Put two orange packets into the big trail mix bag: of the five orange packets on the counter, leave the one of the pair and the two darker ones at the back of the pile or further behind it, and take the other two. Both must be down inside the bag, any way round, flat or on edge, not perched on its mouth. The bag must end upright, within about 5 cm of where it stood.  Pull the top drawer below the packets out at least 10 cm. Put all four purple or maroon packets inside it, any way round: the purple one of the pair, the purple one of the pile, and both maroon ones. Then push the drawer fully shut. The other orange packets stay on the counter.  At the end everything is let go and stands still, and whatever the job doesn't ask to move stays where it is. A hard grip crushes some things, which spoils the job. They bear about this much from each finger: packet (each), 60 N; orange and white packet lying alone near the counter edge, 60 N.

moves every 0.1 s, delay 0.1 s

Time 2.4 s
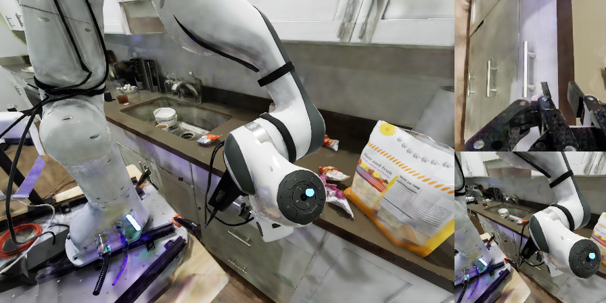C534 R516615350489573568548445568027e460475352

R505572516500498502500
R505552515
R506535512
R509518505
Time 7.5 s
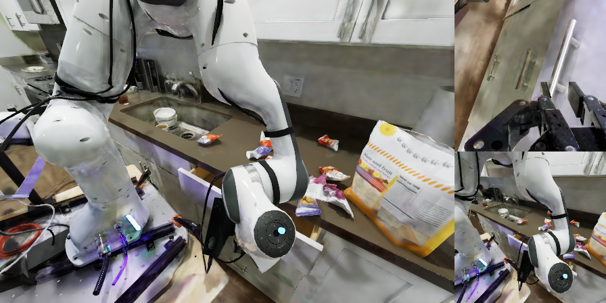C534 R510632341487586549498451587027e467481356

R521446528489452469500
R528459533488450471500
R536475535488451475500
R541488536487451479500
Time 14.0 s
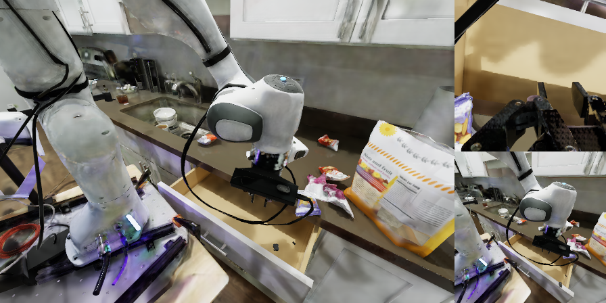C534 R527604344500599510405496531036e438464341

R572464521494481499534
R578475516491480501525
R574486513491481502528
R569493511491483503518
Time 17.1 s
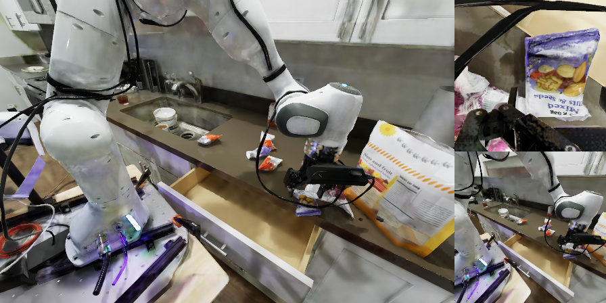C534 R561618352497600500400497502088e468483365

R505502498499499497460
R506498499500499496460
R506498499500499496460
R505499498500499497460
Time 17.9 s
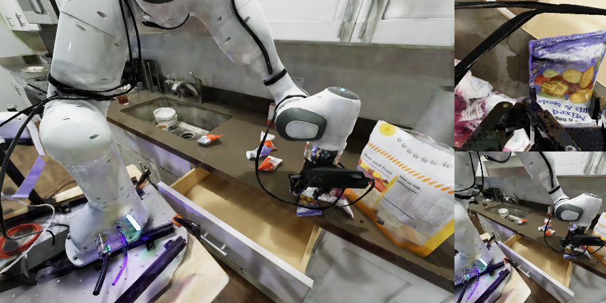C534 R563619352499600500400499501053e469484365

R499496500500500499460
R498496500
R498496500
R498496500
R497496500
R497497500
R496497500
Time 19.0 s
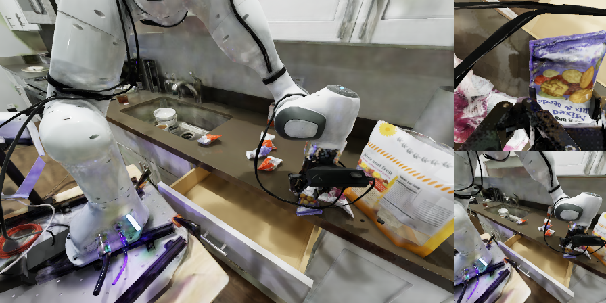C534 R563617352500600501400500501053e468483364

hold
hold
hold
hold
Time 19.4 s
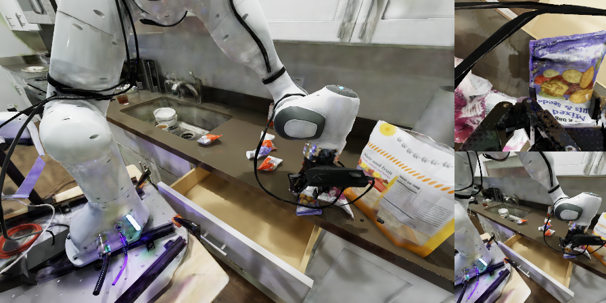C534 R563618351500600500400500500053e467482364

R495499499
R490498499
R489484499
R490471500
R486453492500512500490
R480442483501523500490
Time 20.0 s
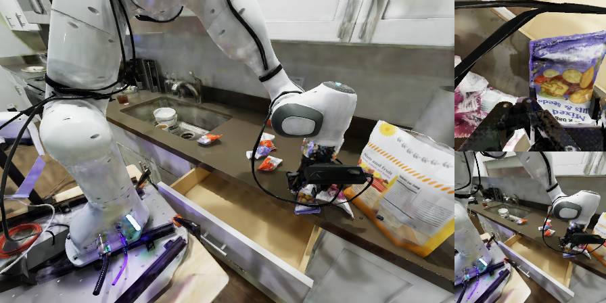C534 R561613351501600499400501501052e463479362

R461459465502529502490
R445479451502530502490
R444515453503532503490
R452541462502534502490
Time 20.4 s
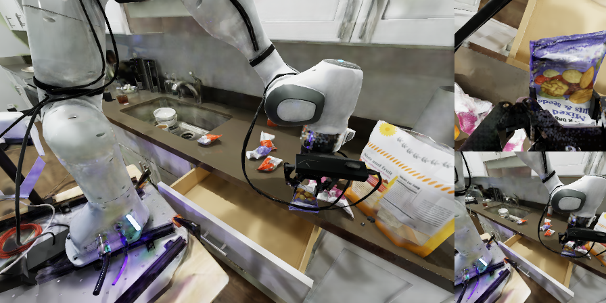C534 R551604338500600499404501530052e456473357

R473562481501531501490
R490575494500526500490
R503583498498518500490
R508589497497511501490
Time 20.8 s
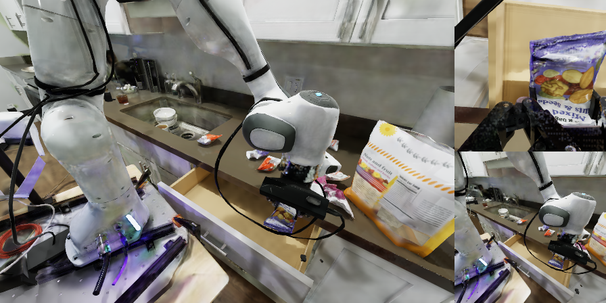C534 R542621335501600502416499554052e461476357

R510589494497505501490
R512586492
R514574492
R514563493
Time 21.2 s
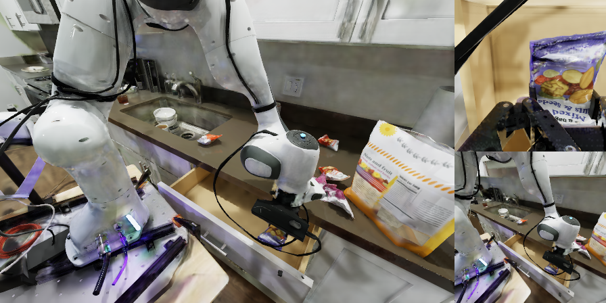C534 R541644336499600499418500557052e474488361

R514550494
R513541496
R512528496
R510519496
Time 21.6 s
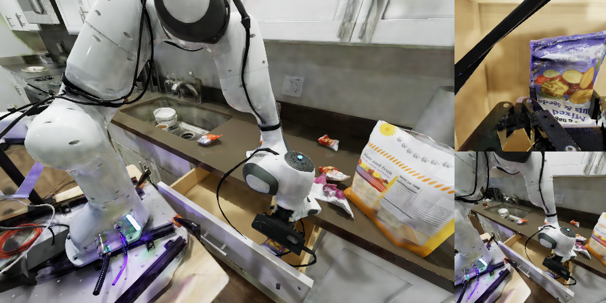C534 R542655335499600499418500557052e482496361

R509513496
R508510497
R507509497
R506509497
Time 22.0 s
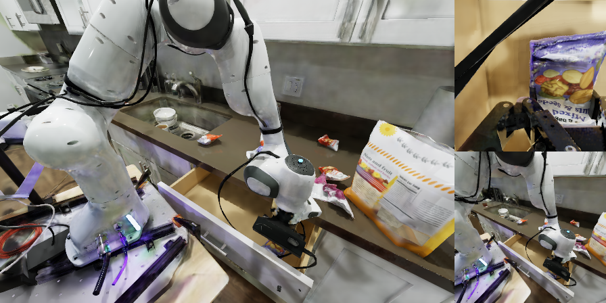C534 R543656335499600499418500557052e484498361

R505509497
R504507497
R502505499
R501502500
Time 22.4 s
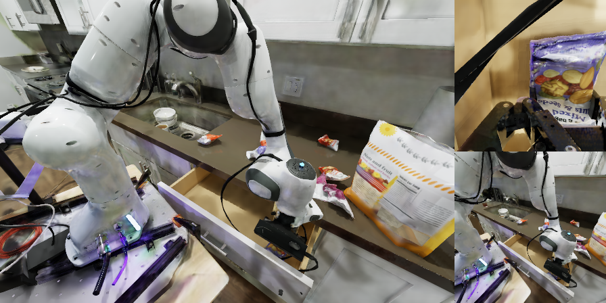C534 R544658334500600500418500558052e485500360

hold
R499498502
R499497501
R499497501
R499497501
R499497501
R499497501
R499497501
R499497501
R499497501501500500518
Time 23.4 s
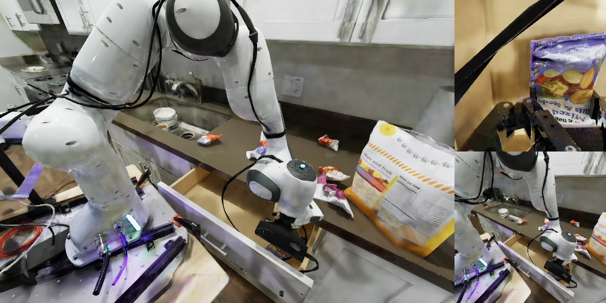C534 R544659334500600500418500557052e485501360

R498497501500500500518
R498498501500500500518
R497499500500500501512
R496487500
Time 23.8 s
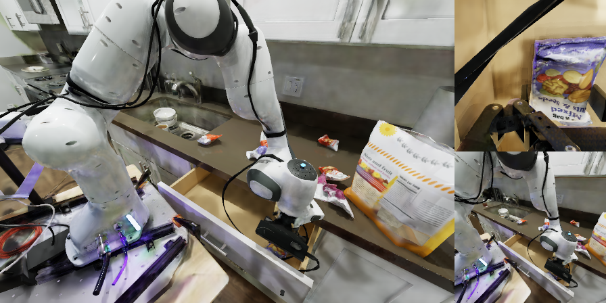C534 R545658334500600500418500557070e484499360

R496474500
R497453500
R496437500
R495422501
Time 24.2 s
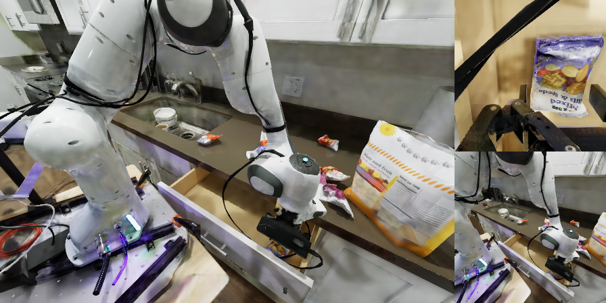C534 R546649334501600500417501556070e480494360

R492414502
R492410504501499500500
R492409506501497498500
R499412510502492496500
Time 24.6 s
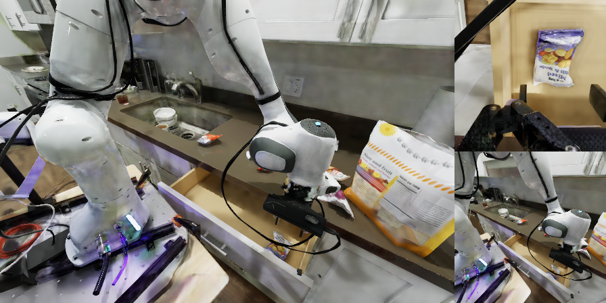C534 R547624334502600500416502554070e465479358

R505415514502487494500
R525429520502485493507
R543442524501484493507
R560458526499484493511
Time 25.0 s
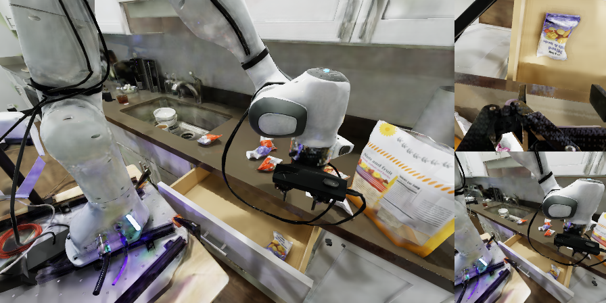C534 R553601339509599504409507542078e453470352

R573470526497483493505
R573481524496485494508
R570490520496486496500
R557499512496490498505
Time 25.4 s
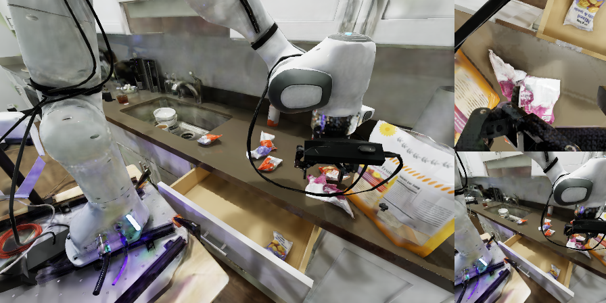C534 R572589348518598506405516526087e455471353

R546503508496492499500
R532506503497495500500
R522506501498497500500
R515506500
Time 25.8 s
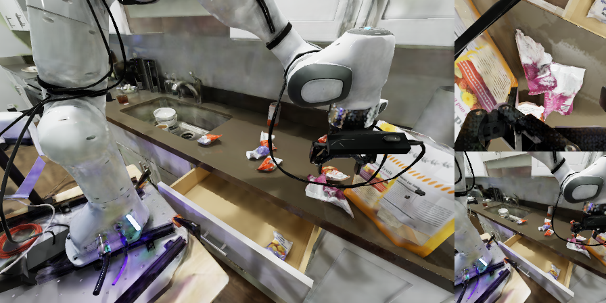C534 R579589350519598505404517521088e460474356

R511506500
R510505500
R509506501
R509505501
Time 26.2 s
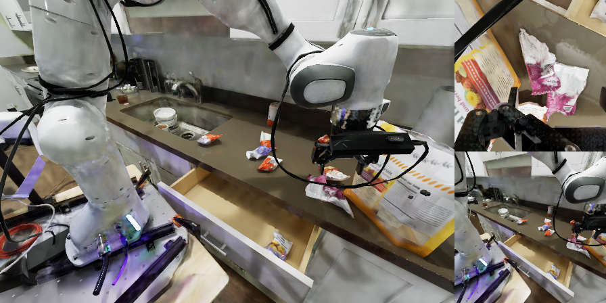C534 R581589349519598505404517520088e461475356

R507505500
R504503500
hold
hold
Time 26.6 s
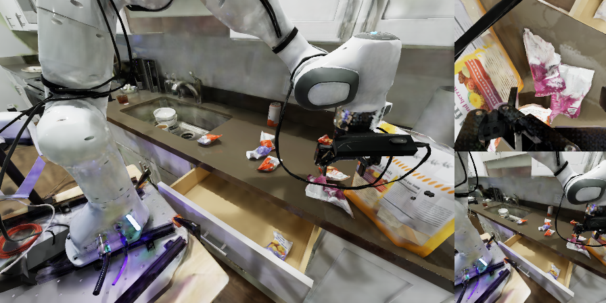C534 R582591349518598504403517520088e463477357

R498498500
R498498500
R498498500
R498498500
R498498501
R498498501
R498498501
R498498501
R501514501500499500495
R504531501500498500495
R507548500499497500490
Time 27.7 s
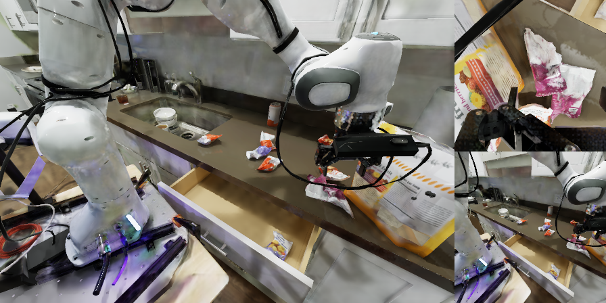C534 R582593351517598506403516519083e465479358

R511561497498497500494
R515562495497498499495
R518558495497499498500
R520548496497500497500
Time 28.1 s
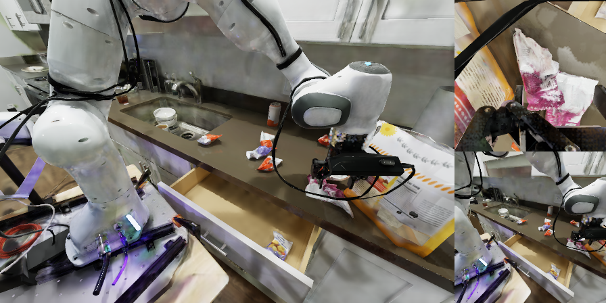C534 R582607351515599507402514517077e470483359

R519540497498500497500
R517527497498500497500
R514517496498500497500
R513509496498500497460
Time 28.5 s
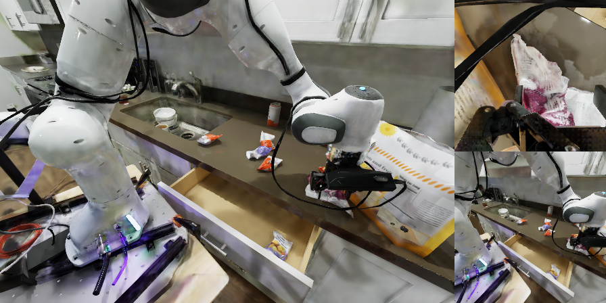C534 R584616351515599507402514516077e476488360

R511506496498500497460
R510505497498500497460
R508507497498500497460
R505506497498500498460
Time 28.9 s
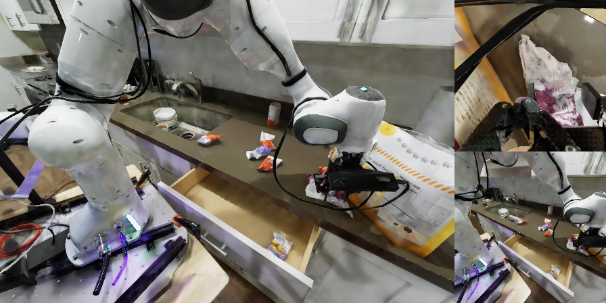C534 R586615350518598506403517516042e476489360

R502504498499500500460
R500504499499500500461
R499505499499500500462
R499506499499500501462
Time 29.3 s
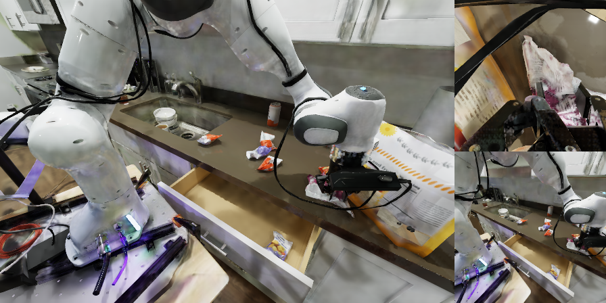C534 R587615350518598506403517516038e476489360

R499506499
R499506499
R498506499
R498506499
R498506499
R498506499
R498506499
R498506499
R498506499
R498506499
R502505493
R506504487
R501491486
R495480486499500501465
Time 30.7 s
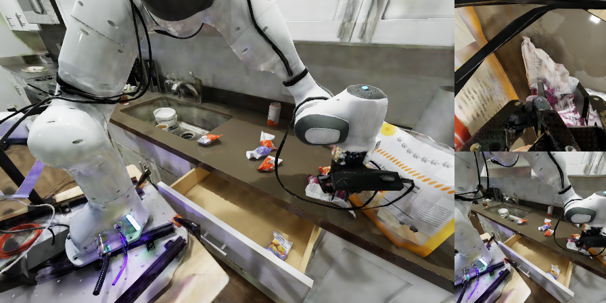C534 R589613349520598506403518516033e476488359

R476463488499500502467
R458447489499500503469
R431449491501507505470
R409458494503514506470
